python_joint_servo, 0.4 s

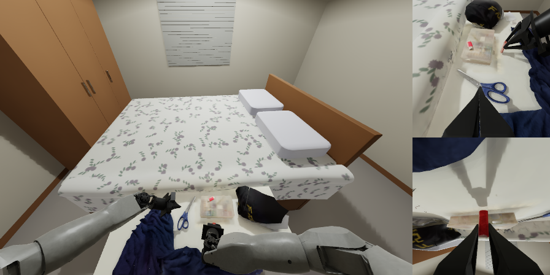R joints -37 -26 99 97 92 -18 79, 391 22 50, 62 -12 -78, 20 98 0, 19. L joints 30 60 -70 -87 31 -7 41, 469 218 104, 11 -78 -62, -99 -13 -1, 0. Torso joints -171. Base. Camera 157 61 879, 77 0 -64, -1 -100 0
right.servo_j([-0.645, -0.450, 1.720, 1.700, 1.599, -0.314, 1.375])
right.gripper.move(0.019)
left.servo_j([0.529, 1.052, -1.225, -1.520, 0.545, -0.118, 0.709])
left.gripper.move(0.000)
torso.move(-0.171)
base.move(0.000, 0.000, 0.000)

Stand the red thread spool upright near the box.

right.servo_j([-0.566, -0.450, 1.636, 1.676, 1.662, -0.263, 1.352])
right.gripper.move(0.015)
base.move(0.000, 0.000, -0.001)
